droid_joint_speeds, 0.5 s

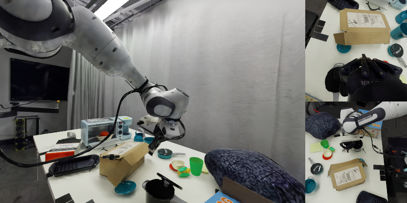R joints -3 23 -6 -105 34 118 46, 627 13 161, 0 47 -88, 96 26 14, 0. Camera 182 -407 444, 72 69 -4, 69 -72 4

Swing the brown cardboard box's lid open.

[-0.02, 0.19, 0.05, 0.09, 0.15, 0.00, -0.08, 1.00]
